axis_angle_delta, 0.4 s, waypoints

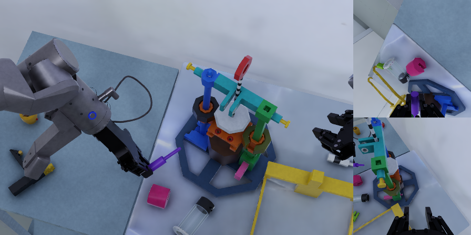R 506 -158 212, 35 62 -71, 87 -49 0, 29. L 393 116 96, -13 -58 -80, 73 49 -47, 13. Camera 104 -29 1031, 39 12 -91, 29 -96 0

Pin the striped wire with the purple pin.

right position: 0.0 0.0 0.0; rotation: 0.29 0.71 -0.64 0.2; gripper: 2.9
left position: -1.0 -5.7 2.0; rotation: -0.69 0.35 0.64 28.6; gripper: 0.0
